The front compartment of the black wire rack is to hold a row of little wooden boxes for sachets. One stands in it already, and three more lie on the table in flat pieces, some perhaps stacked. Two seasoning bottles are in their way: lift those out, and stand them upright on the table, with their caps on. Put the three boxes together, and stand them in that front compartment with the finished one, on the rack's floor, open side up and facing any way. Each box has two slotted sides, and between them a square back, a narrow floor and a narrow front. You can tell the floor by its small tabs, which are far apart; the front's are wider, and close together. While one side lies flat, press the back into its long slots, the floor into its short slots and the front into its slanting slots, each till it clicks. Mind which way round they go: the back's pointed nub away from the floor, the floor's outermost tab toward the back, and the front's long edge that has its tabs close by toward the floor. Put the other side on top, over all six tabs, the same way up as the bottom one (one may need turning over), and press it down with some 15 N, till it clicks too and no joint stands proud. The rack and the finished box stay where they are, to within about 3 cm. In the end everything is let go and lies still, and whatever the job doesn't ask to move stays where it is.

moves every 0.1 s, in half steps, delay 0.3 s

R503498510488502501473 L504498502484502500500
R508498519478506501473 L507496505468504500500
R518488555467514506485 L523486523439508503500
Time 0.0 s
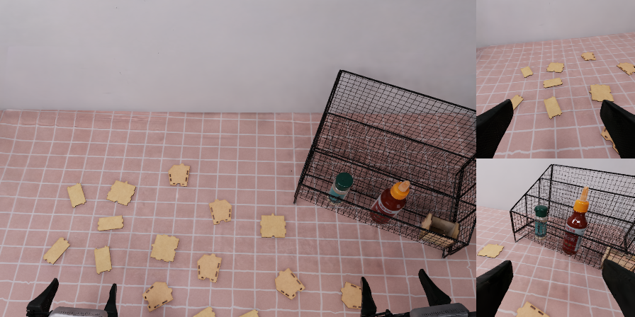C562 R573695294493527596599489510100 L432701291503540592599510492100

R528476588463522510500 L536478539417512504500
R538468617474524513500 L557466565400518510500
R540466634486526516500 L573460581391522515500
R538474619498522514500 L569468575411518517500
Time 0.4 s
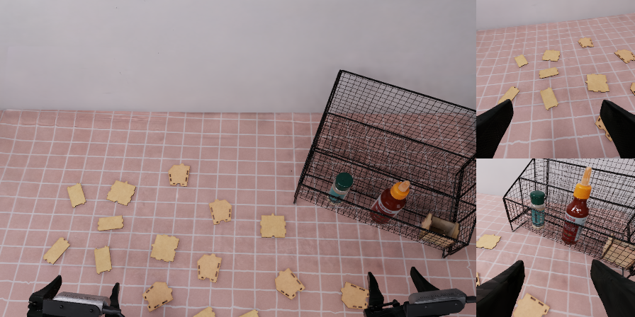C562 R575697299498547588600493506073 L435699293506565576599508485100

R532476603505518513500 L557478559431512520500
R521482563507510507500 L531494528460506513500
R512486534506506503500 L511496509479502508500
R508492515 L500500500492500503500
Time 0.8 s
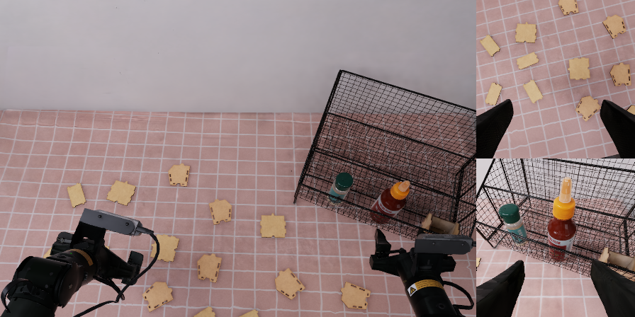C562 R581694318504554584600500495073 L446693306505595532596505471100

R507490511
R505490511
R505488511
R503490508
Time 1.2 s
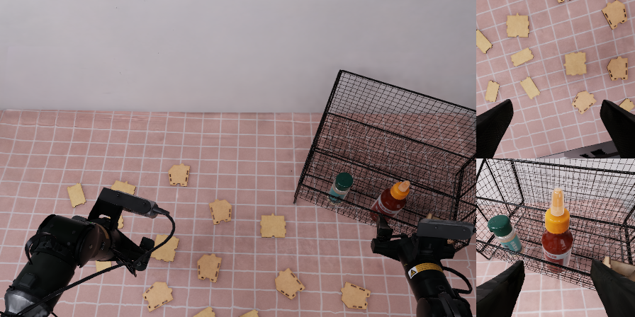C562 R582695321505554584600502493073 L447692307503597525595505470100

R503494504
hold
hold
hold
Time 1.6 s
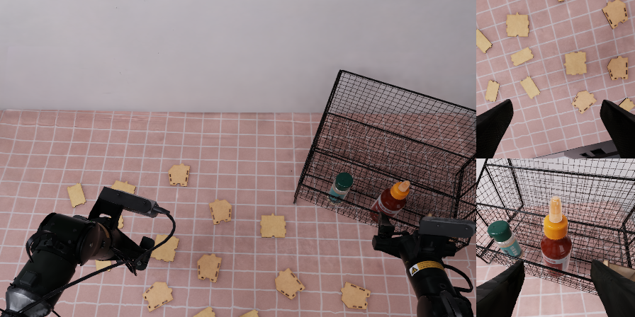C562 R582693322506553585600502492073 L447692307502597524595505470100

hold
R499504510 L520518500494500499470
R498510518 L540534501490500499470
R498516532 L574564501482500498483
R497522542500498500500 L598582504480498498500
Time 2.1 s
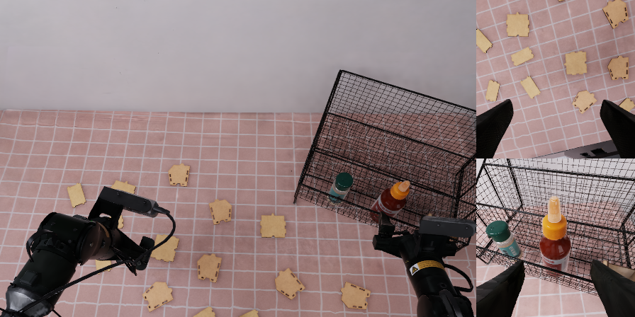C562 R582693322506553585600502492073 L448693307502597523595505469094

R496524548 L618598508480496498500
R494524550 L628604509480492498500
R494522548 L628604509484488496500
R492522545504496500500 L626602507486484496500
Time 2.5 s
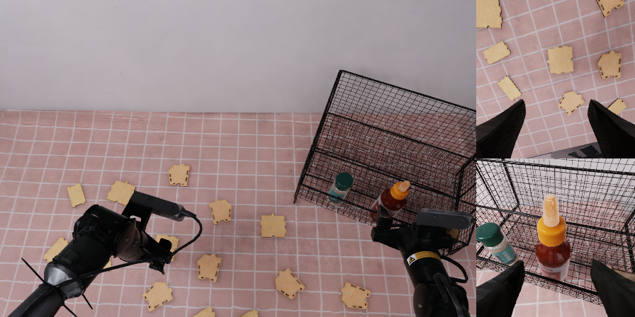C562 R584698328507554584600502491073 L461706307501600510595503468071

R492514529 L606582505493484495500
R492506517 L586564502495486495500
R493500507 L552534502499490494500
R494500503 L528514501501494494500
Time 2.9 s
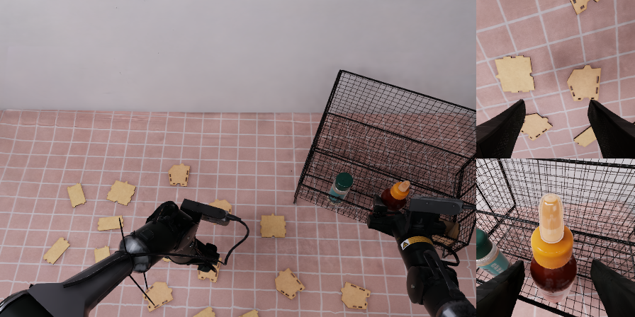C562 R584701335506553584600502492073 L478721308498600501596502472071

R494500499500498500469 L514502502501496494500
R494500499500498500469 L510498503
R494500499500498500482 L510498503
R494502499500498502493 L508500501
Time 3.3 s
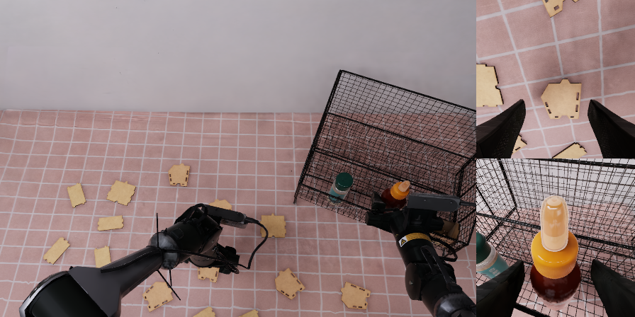C562 R583702336506553585600502492060 L485727308498600500597501476071

R494502499500498502493 L506500501
R496502498500500502493
hold
hold
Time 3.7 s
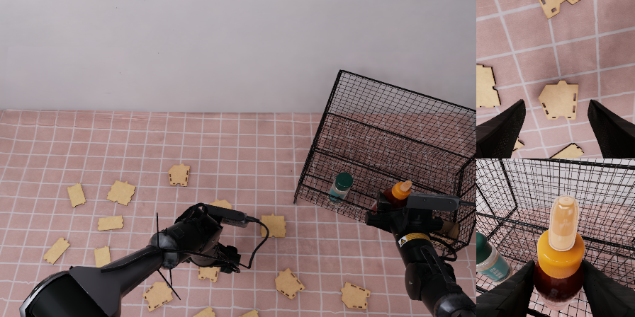C562 R583702336505552585600501493049 L486727308500600500597500477071

hold
hold
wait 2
R500486500 L498508500500500502500
R500472500 L498516498
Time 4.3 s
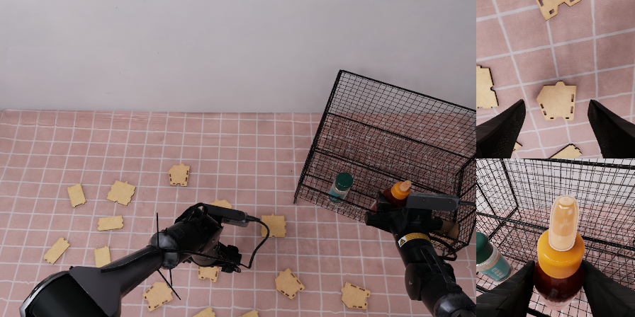C562 R583702336505552585600502493049 L487727308501600500597499477071

R502444500 L498526498502500504490
R505416505500500498490 L496534498502500504490
R507390509 L496530498502500504495
R507378509507500495490 L496522500
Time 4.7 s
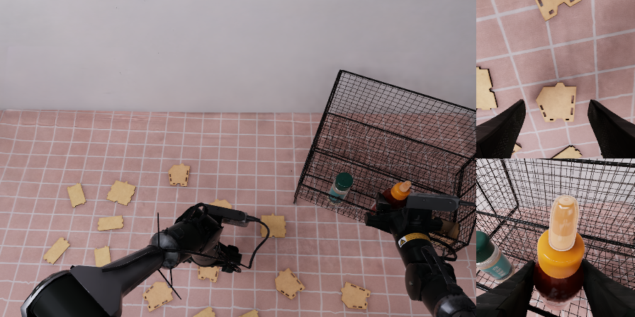C562 R583701336505554584600502493049 L487728308501600500597499477069

R504374498507500495490 L496512500
R504374486507500495490 L496506500
R497404439504498497504 L494506499
R494436399504498497500 L494504499
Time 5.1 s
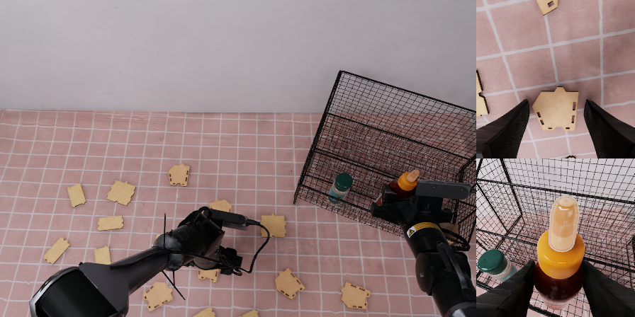C562 R582687336504556583600503493049 L487732308500600500598500478062

R517476391508508497490 L494504499
R546508401511520495490 L496504500
R592530426513538494490 L496504500
R621538446515550494504 L496502500
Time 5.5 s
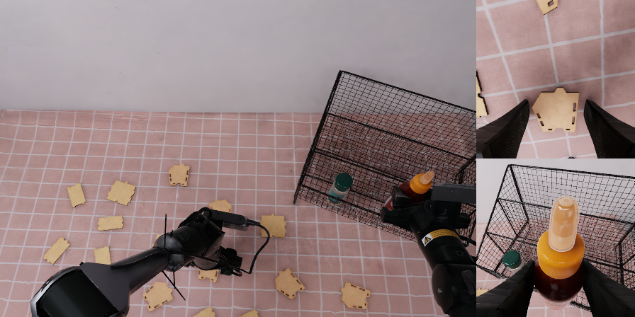C562 R581677323504555583600503493049 L487733308500600501598500478062

R634534462517554492500 L496502500
R631528468517552490490 L496504500
R633528468513552492490 L496502500
R637532466507552493490
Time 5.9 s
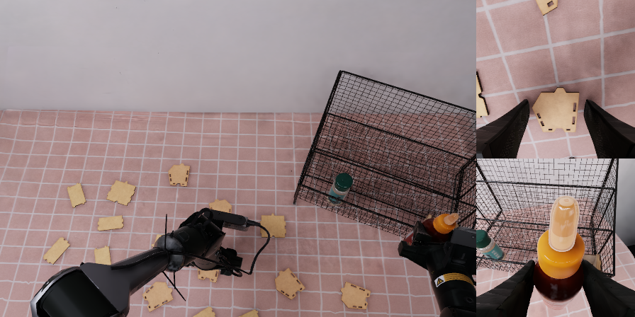C562 R595686312522555581596503472049 L487733308500600501597500478062

R641540465502552496504
R642542463500550498500
R616540472500538496490
R589540479501528494490
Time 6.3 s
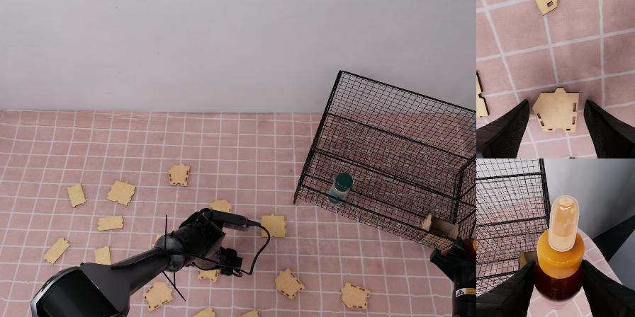C562 R618697304548553570581503442049 L487733308500600501597501477062

R553532492503514492490
R532528498505506491490
R518516502505502491504
R514506504505500491500
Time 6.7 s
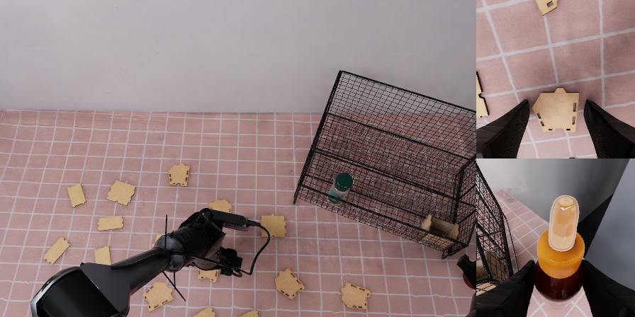C562 R632707300558557558569504428049 L487733308500600501597501477062

R513500506505500493490
R513500506503500492490
R512500503503500494490
R508502501
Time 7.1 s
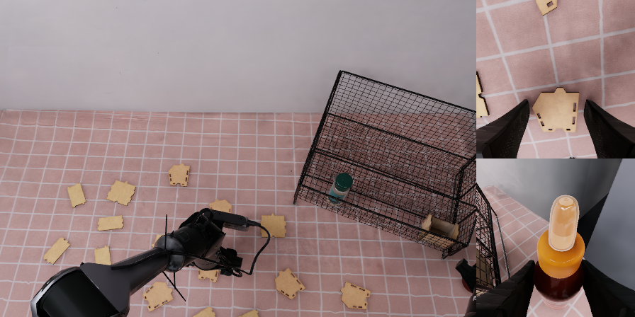C562 R633712300559555559568504427049 L487733308500600501597501477062

R506502499500500496504
R504502498
R504502498498500498490
R504502498
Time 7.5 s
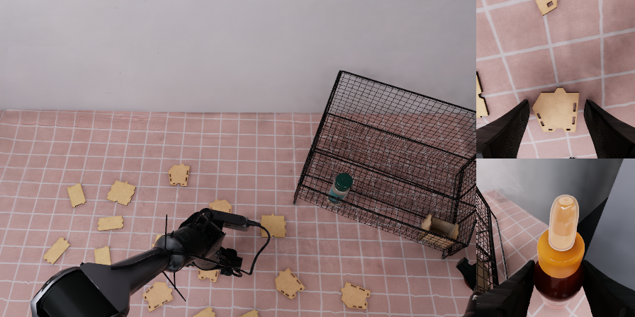C562 R634712301560553560568504427049 L487733308500600501597501477062

R504504498
R502504498
R502502498498500500504
R502502496
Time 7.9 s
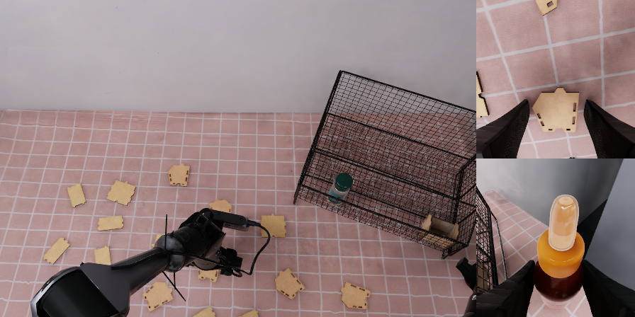C562 R634712301561552560569504427049 L487733308500600501597501477062

R502502496498500500490
R502502496
hold
hold
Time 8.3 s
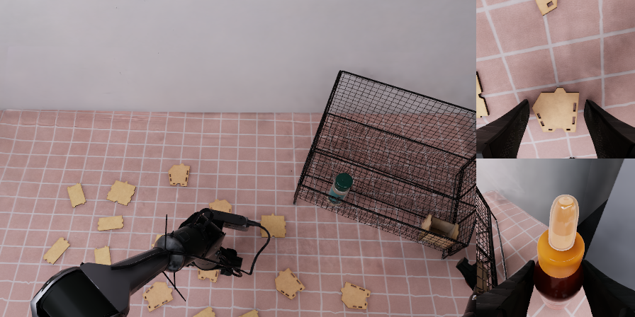C562 R634712301561552560569503427049 L487733308500600501597501477062

R500502498498500500504
R500502500498500500528 L500502500498500500480
R498502500500500500527 L500502500498500500480
R498500500500500502517 L500502500498500500489
L500500502500498500491
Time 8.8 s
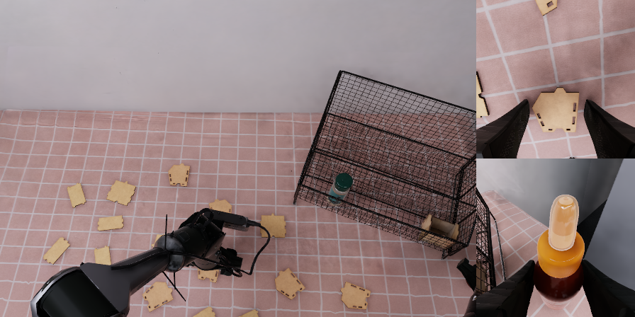C562 R635712301561552559569502428058 L487733308500600501597500477053

L498502502500498500491
R500494502 L498502502500498500491
R502494504 L498502502
R502494504 L500500502
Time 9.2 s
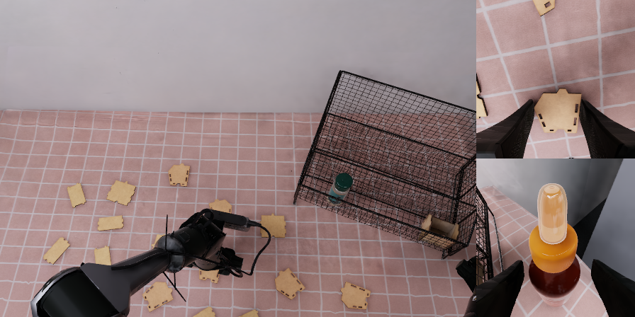C562 R634713300560554559569502428075 L487733308500600501597500477051

R502494504
R500492502
R496490500
R480474483 L498488502
R464462467498500502500 L496476502
R447460457496498503500 L494468501
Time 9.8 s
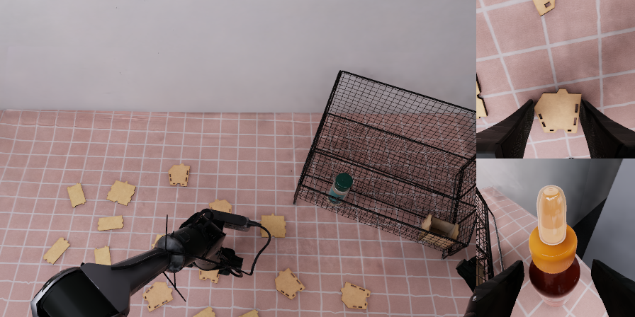C562 R634712300561553559569502427075 L487733308500600501597500477051

R437466454493496505500 L496460502
R410478479495482509485 L505460505
R386488506497466512485 L513462508504500497490
R367498534490450517492 L519464510507500493490
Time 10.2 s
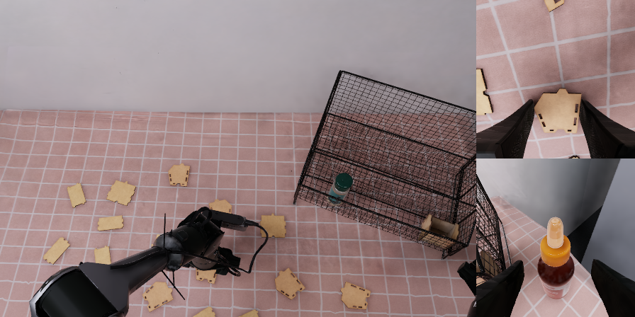C562 R629702295562551560569502428075 L485732307497600499598502478051

R359502549485442520500 L521466513507502491490
R359498564475440523500 L523466513509502491490
R362490572469440522500 L523466513509502491490
R363486580460444517500 L521472511507500493490
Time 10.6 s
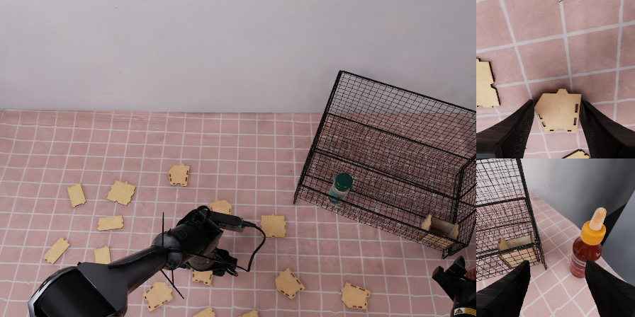C562 R609700299542557571584505447061 L483732306495600497598504478051

R365494586448446512500 L513482506505500495490
R372498589447456506500 L508492501
R380500590450464500500 L504498498
R388502593456476497500
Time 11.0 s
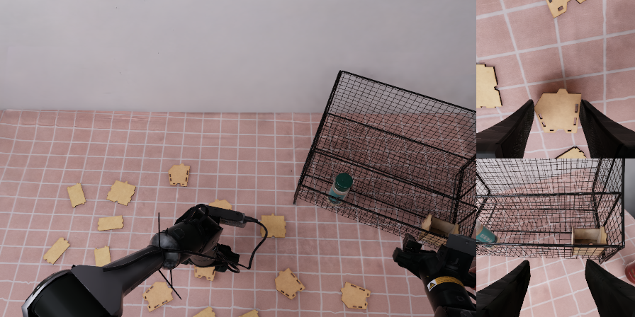C562 R589696312513569571596509473061 L485728308498600500598502478051

R394502596461482491500
R415504582471488490500
R436506565477492491500
R468510534485496492500
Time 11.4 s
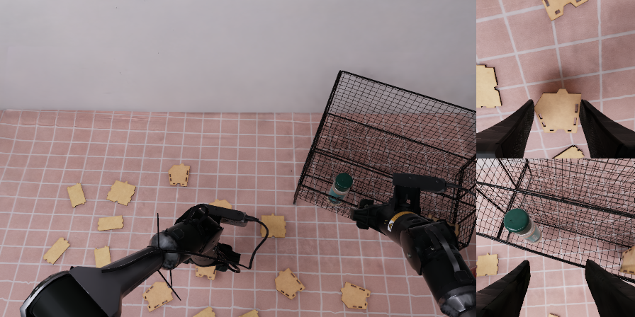C562 R566694331499587550600506492061 L486728308499600501598501478051

R488512513489500495500
R500512500493500495500
R502512498495500495500
R502512498
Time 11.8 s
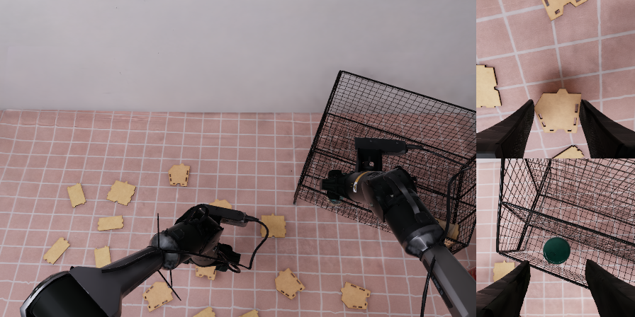C562 R558693339500590543600503495061 L486728308499600501598501478051

R502510498
R500508498
R500506498
hold
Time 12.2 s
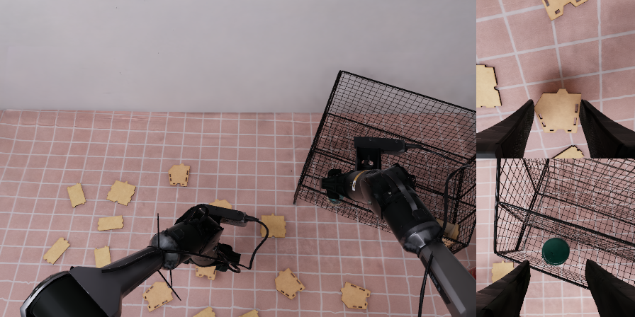C562 R559694339501591541600501494061 L486728308499600501598501478051

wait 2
R499510506 L512488497502516498490
R499522510 L524474499504530497490
R498536518 L553472498504564497490
R499546524 L575476499504590498490
